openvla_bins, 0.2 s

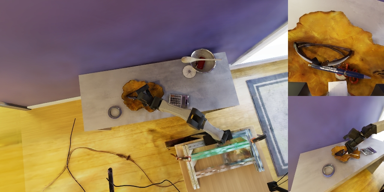R 13 32 1321, -32 -26 91, 84 -53 14, 33. Camera 1360, 0 -19 -98

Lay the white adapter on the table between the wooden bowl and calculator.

135 134 118 122 132 127 80
